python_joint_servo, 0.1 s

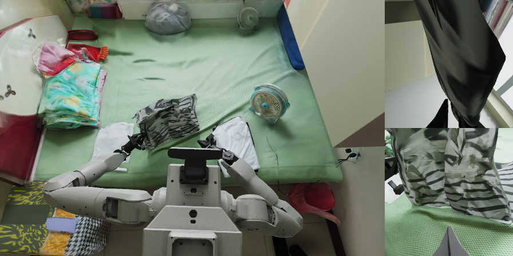R joints 5 -43 30 127 -44 -24 3, 435 -22 215, 57 76 -30, 74 -64 -21, 0. L joints 23 72 -69 -93 -84 54 -51, 482 313 197, 59 -72 38, 80 57 -16, 10. Camera -122 6 1468, 46 1 -89, 5 -100 1
right.servo_j([0.087, -0.755, 0.523, 2.217, -0.773, -0.427, 0.046])
right.gripper.move(0.000)
left.servo_j([0.397, 1.250, -1.207, -1.618, -1.459, 0.944, -0.888])
left.gripper.move(0.010)

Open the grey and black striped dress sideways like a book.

right.servo_j([0.077, -0.730, 0.513, 2.204, -0.783, -0.435, 0.055])
left.servo_j([0.006, 1.167, -0.788, -1.658, -1.806, 0.949, -0.789])
left.gripper.move(0.000)
